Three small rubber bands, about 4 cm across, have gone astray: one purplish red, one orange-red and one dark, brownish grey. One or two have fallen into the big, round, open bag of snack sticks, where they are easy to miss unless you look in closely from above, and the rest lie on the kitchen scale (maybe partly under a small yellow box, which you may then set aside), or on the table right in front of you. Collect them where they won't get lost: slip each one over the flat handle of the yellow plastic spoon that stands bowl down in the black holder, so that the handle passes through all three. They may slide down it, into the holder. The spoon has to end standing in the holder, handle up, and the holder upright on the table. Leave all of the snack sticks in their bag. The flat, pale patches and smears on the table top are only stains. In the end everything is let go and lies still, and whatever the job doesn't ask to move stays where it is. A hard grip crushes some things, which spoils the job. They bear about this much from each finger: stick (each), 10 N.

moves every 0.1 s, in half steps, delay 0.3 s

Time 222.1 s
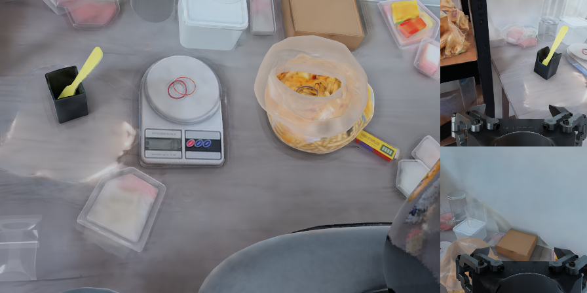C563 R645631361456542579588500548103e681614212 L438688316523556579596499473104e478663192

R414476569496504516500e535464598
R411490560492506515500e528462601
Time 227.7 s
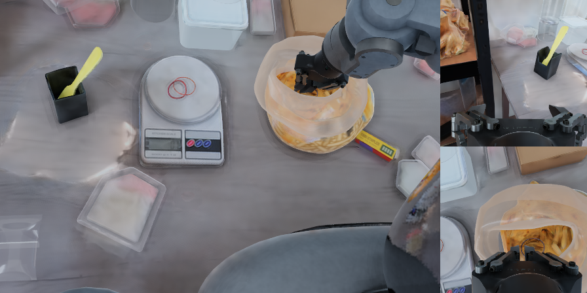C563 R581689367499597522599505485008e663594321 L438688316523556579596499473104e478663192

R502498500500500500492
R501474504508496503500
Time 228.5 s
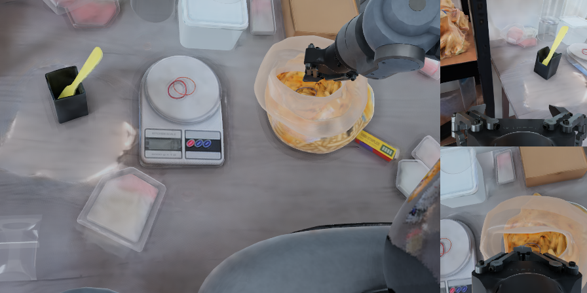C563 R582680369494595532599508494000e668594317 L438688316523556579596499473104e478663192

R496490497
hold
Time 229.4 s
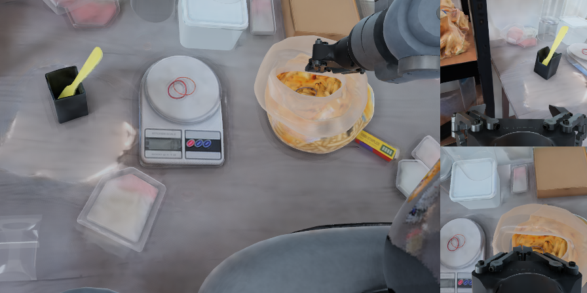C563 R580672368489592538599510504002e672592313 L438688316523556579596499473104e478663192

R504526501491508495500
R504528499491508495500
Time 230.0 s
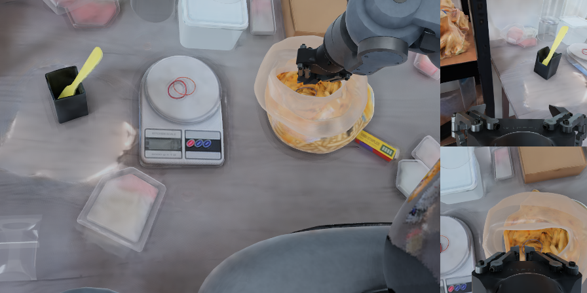C563 R581682367502596526599501490009e662593322 L438688316523556579596499473104e478663192

R502514498e489494509
R500514498496502497500
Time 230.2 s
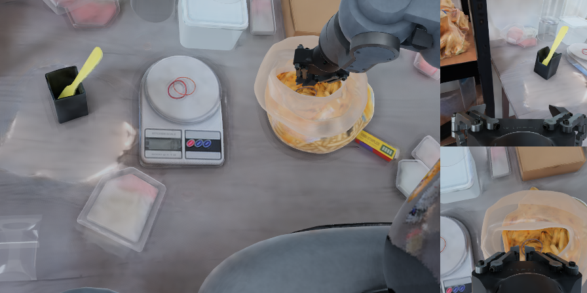C563 R581684368503597525599500488009e661594323 L438688316523556579596499473104e478663192

R502510500496504497500
R502508502
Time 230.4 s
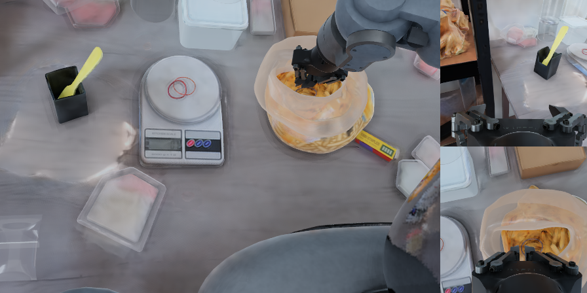C563 R581685367505597523599498487009e660594324 L438688316523556579596499473104e478663192

R502508500496502497500
R500508498
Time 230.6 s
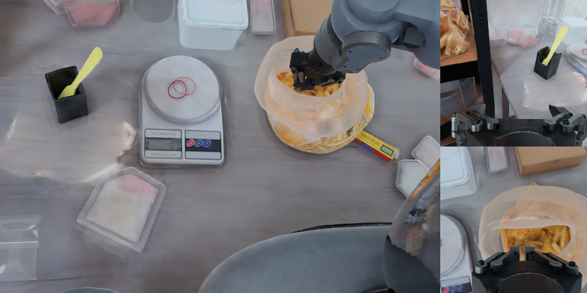C563 R581687367506597522599497487009e659593325 L438688316523556579596499473104e478663192

R500504500
R502504498
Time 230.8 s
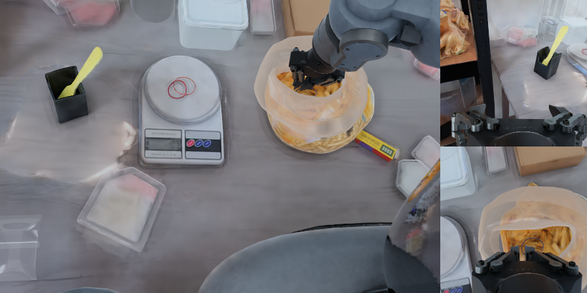C563 R581687367506598521599497486009e658593326 L438688316523556579596499473104e478663192

R502504498
R502502498
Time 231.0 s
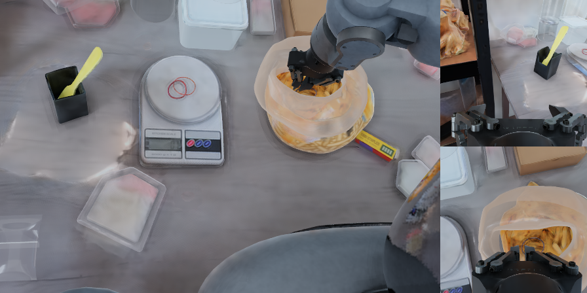C563 R581687367507598520599496485009e657593326 L438688316523556579596499473104e478663192

hold
hold
hold
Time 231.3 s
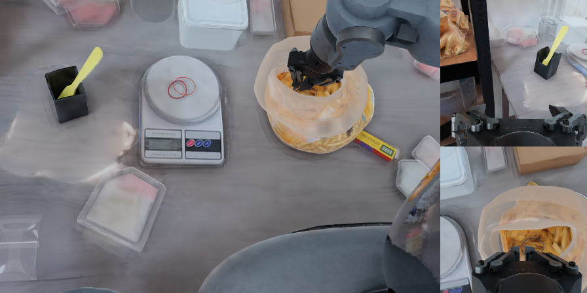C563 R581688367507598520599496485009e657593326 L438688316523556579596499473104e478663192

R500506500
R500510500
R500512500
R498508502
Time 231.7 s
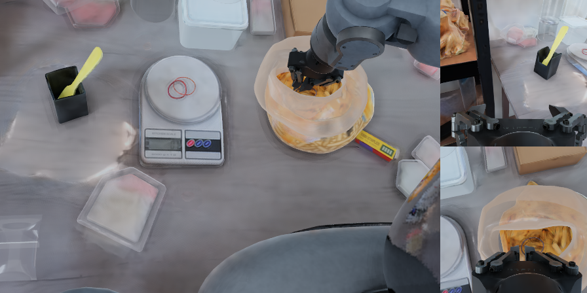C563 R581688367507598520599496485009e657594326 L438688316523556579596499473104e478663192

R498506502
R498508502
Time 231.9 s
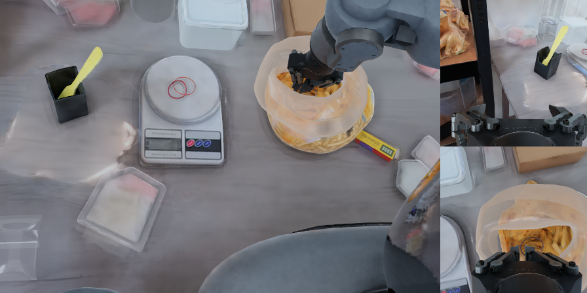C563 R581689367507598520599496485009e657594326 L438688316523556579596499473104e478663192

R498508500
R498508500
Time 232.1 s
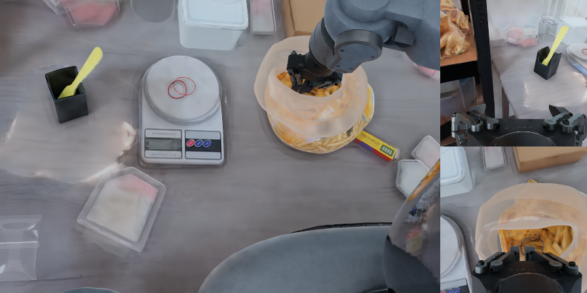C563 R581690367507598519599496485009e657594326 L438688316523556579596499473104e478663192

R498504500
hold
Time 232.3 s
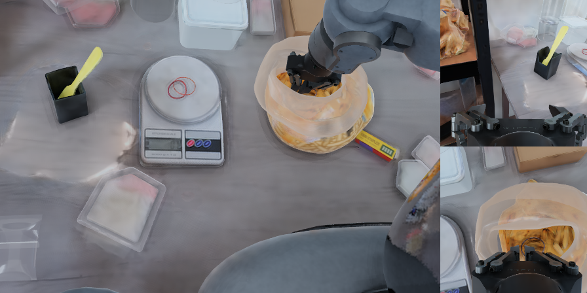C563 R581690367507598520599496485009e657595326 L438688316523556579596499473104e478663192

hold
hold
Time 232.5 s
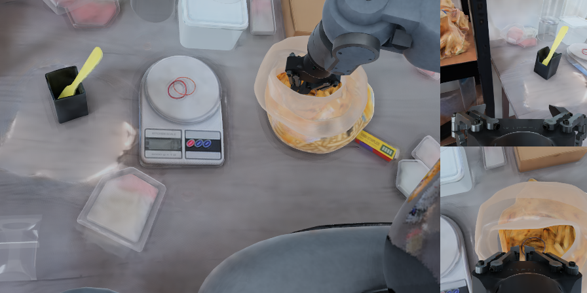C563 R581691367507598520599496485009e657595326 L438688316523556579596499473104e478663192

hold
R500502502
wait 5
R500498500500500500492
R500498500500500500492
R500480502505498505500
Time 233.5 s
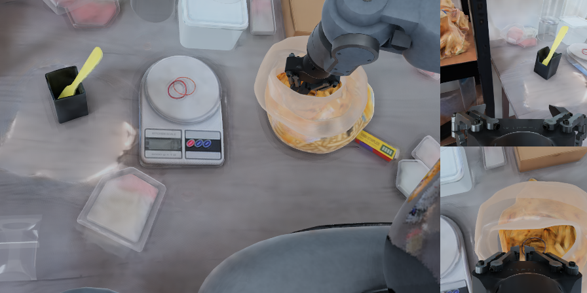C563 R581691367507598520599496485009e657595326 L438688316523556579596499473104e478663192

R501462506511496508500
R499446506517492510500
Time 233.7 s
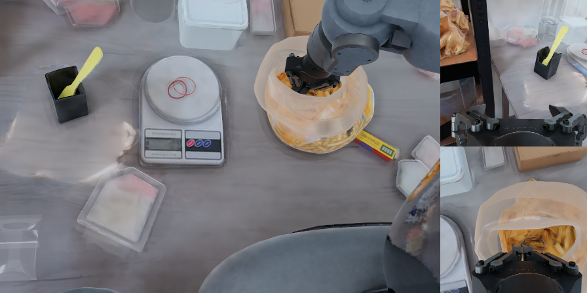C563 R581691367507598520599496485003e657595326 L438688316523556579596499473104e478663192

R495442503517488510500
R492438499517482510499
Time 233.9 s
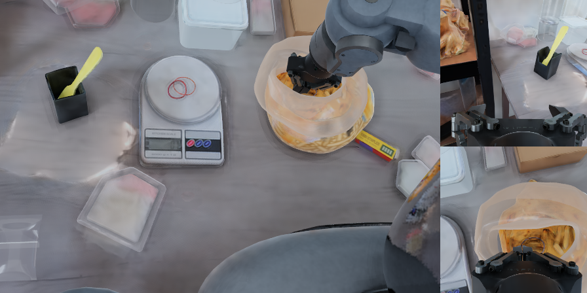C563 R581689368505597522599498486002e659594325 L438688316523556579596499473104e478663192

R488434498518476513499
R490446497515480510499
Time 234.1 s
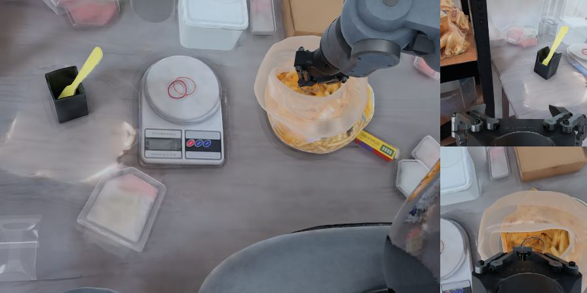C563 R581686369502596527599501488002e662593323 L438688316523556579596499473104e478663192

R492458497511484508499
R494476497507492505499
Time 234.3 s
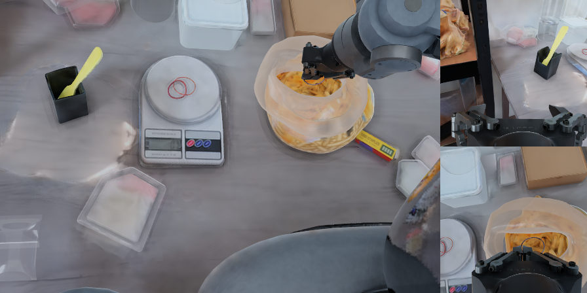C563 R581678369495594534600507496002e667591318 L438688316523556579596499473104e478663192

R498488498
R498496498
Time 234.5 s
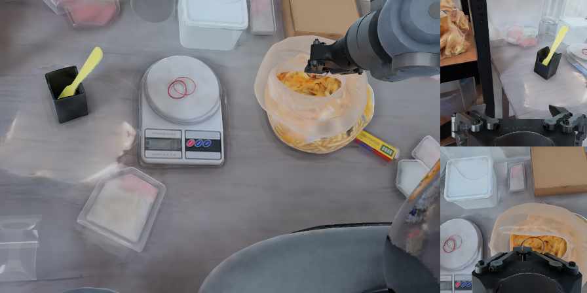C563 R580674369490592537599510504002e671590314 L438688316523556579596499473104e478663192

R500496502
R500496502
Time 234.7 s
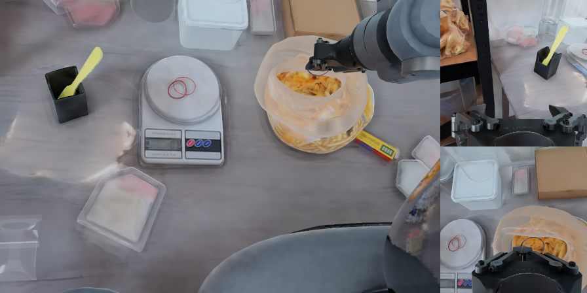C563 R580672369488591539599511506002e672590312 L438688316523556579596499473104e478663192

R500496502
R500496502
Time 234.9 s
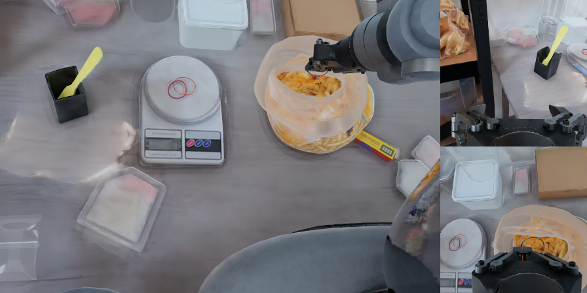C563 R579672368487591539599511506002e672590312 L438688316523556579596499473104e478663192

hold
hold
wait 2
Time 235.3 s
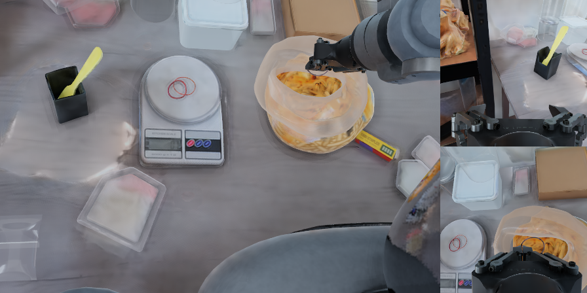C563 R579672369487591539599511506002e672590312 L438688316523556579596499473104e478663192

R481500503500494500499e490498511
R433498517504482503499e465494535
R373496527509466507499e432490565
R323498521509454509499e401488583
R294502503509446507499e374488589
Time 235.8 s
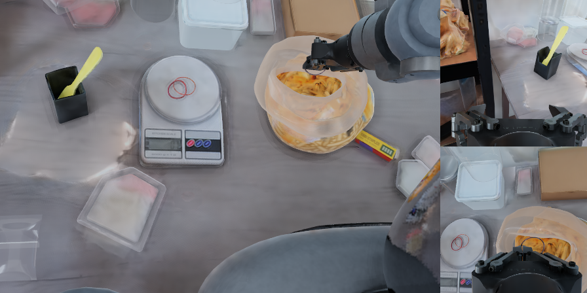C563 R576671369485591539599512510002e670590315 L438688316523556579596499473104e478663192

R279506481507442507499e357488583
R290512454503442507499e355490566
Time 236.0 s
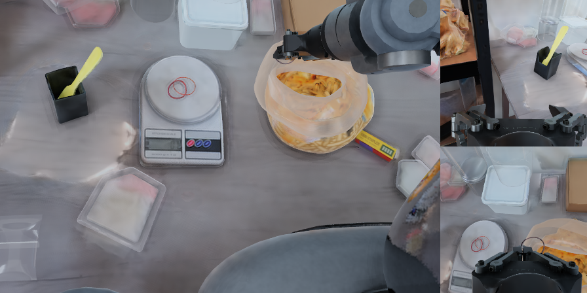C563 R560670372476589540596515525002e662589322 L438688316523556579596499473104e478663192

R318512442503448505499e368492548
R362512444504460503499e391494531
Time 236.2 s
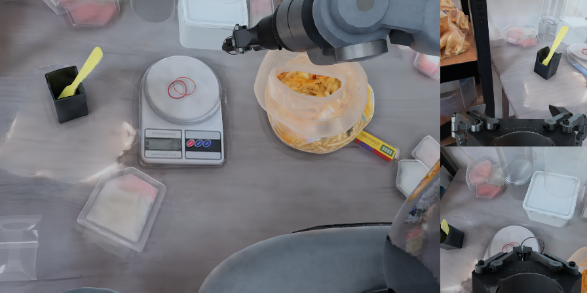C563 R536670371465586536588517545002e649587331 L438688316523556579596499473104e478663192

R418508462502478500499e431498515
R473506490500492498499e473500506
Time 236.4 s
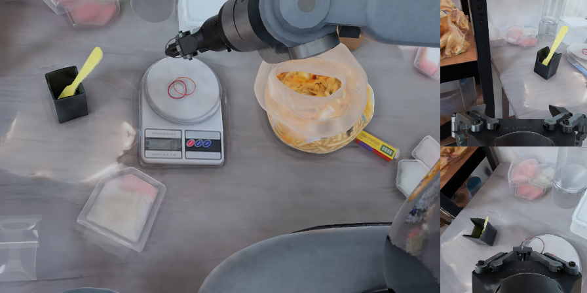C563 R514671366456585529576518563002e634586337 L438688316523556579596499473104e478663192

R496504501
hold
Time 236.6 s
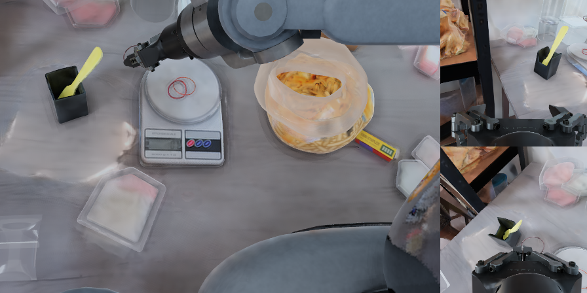C563 R501672360451584524567518572002e625586340 L438688316523556579596499473104e478663192

hold
hold
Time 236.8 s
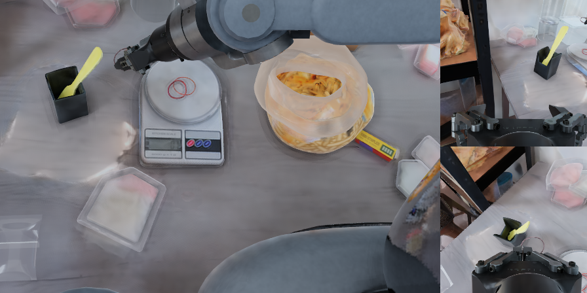C563 R499672359451584523565518574002e622586340 L438688316523556579596499473104e478663192

R482502514
R464502529
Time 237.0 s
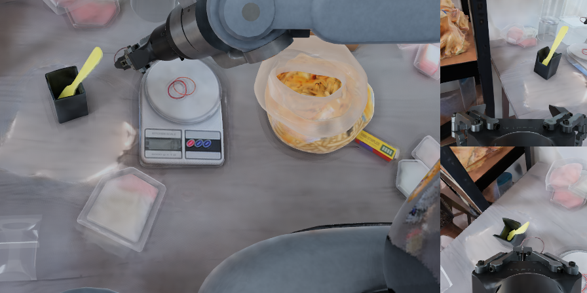C563 R499672359451584523565518574002e622586340 L438688316523556579596499473104e478663192

R455506536
R455510536
R467524518e459498502
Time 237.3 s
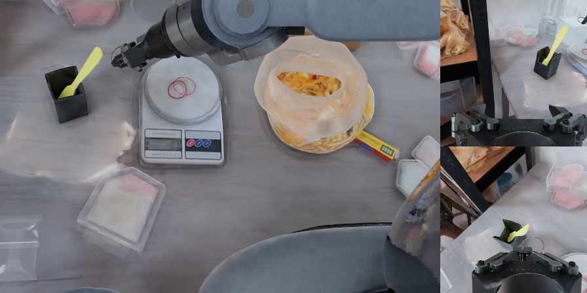C563 R497673361451585522565518574002e620586341 L438688316523556579596499473104e478663192

R477532503e469500502
R486538496
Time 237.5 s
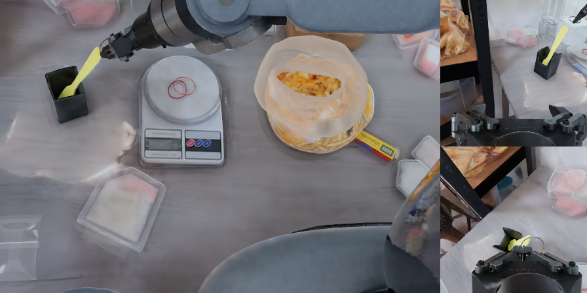C563 R492673364451584522565518574002e615587341 L438688316523556579596499473104e478663192

R483538494
R485542492
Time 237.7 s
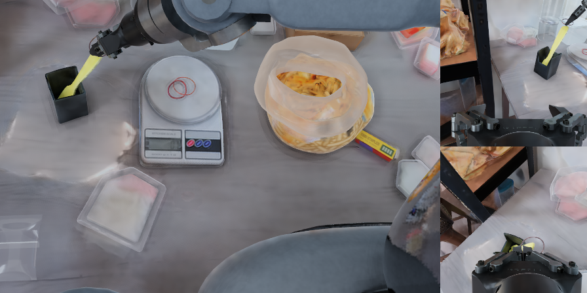C563 R489675366451584522565518574002e611587342 L438688316523556579596499473104e478663192

R485538492
R493524495500502500514
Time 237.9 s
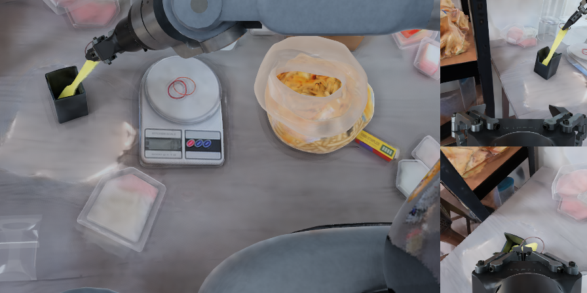C563 R487679365451584523565518574002e608588342 L438688316523556579596499473104e478663192

R498508498500502500509
R500502500500500500506
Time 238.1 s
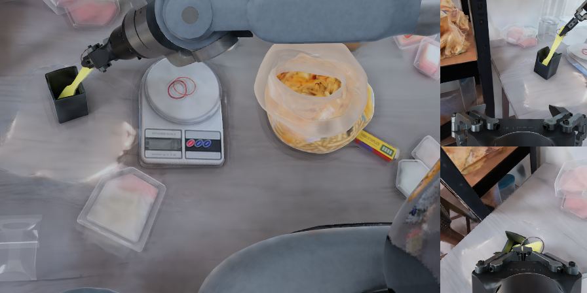C563 R485683364451584523565518574002e606591342 L438688316523556579596499473104e478663192

hold
hold
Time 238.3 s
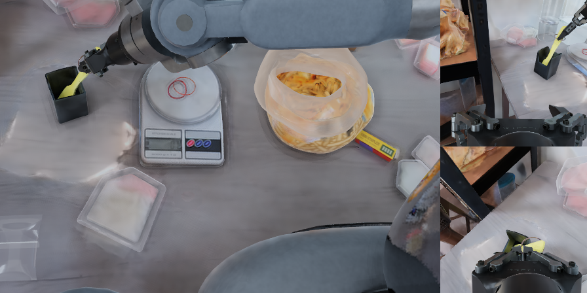C563 R485685364451584523565518574007e605592342 L438688316523556579596499473104e478663192

hold
R503482492
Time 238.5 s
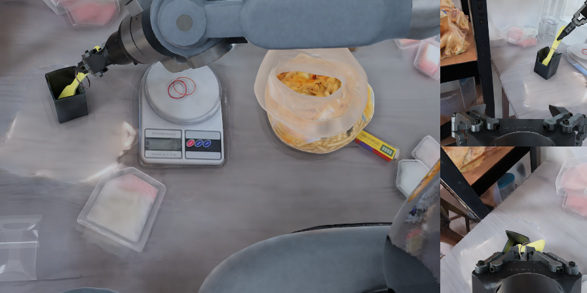C563 R485685364451584523566518573010e605592342 L438688316523556579596499473104e478663192

R504460486
R503448480
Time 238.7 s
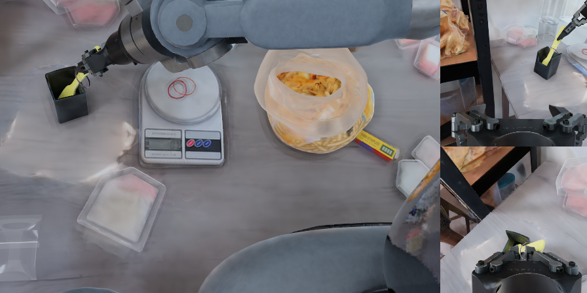C563 R485685364451584523565518574010e605592342 L438688316523556579596499473104e478663192

R506452473
R505474478
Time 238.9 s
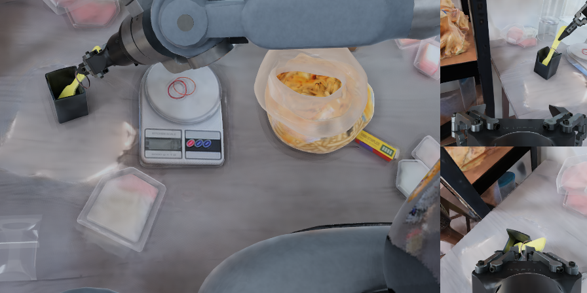C563 R485684363452585523566518573010e606591342 L438688316523556579596499473104e478663192

R501488494
R502496502
